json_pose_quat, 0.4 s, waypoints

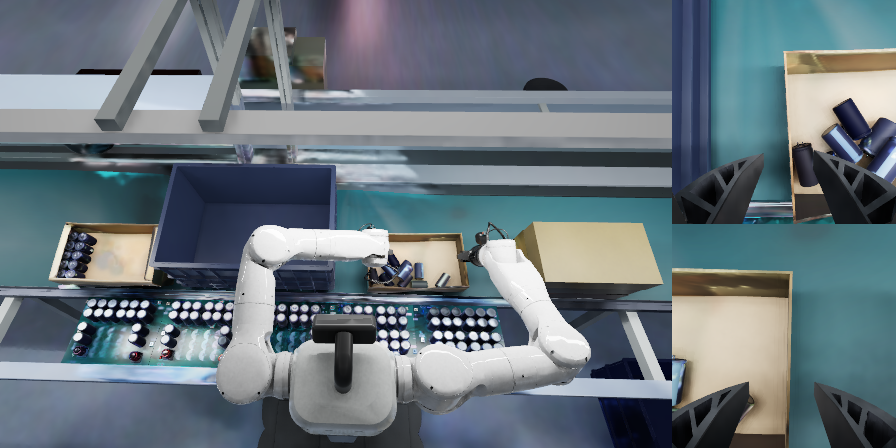R 476 -453 192, 49 3 -87, 6 -100 0, 46. L 471 -84 222, 42 0 -91, -2 -100 -1, 46. Camera -155 -3 1369, 55 3 -84, 3 -100 -2
{"right": {"position": [0.476, -0.453, 0.192], "rotation": [0.007, -0.967, -0.029, -0.251], "gripper": 0.046}, "left": {"position": [0.471, -0.084, 0.222], "rotation": [0.003, -0.976, 0.009, -0.216], "gripper": 0.046}}

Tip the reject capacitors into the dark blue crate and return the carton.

{"right": {"position": [0.485, -0.454, 0.165], "rotation": [0.001, -0.970, -0.019, -0.241], "gripper": 0.045}, "left": {"position": [0.472, -0.085, 0.160], "rotation": [0.001, -0.980, -0.016, -0.197], "gripper": 0.045}}
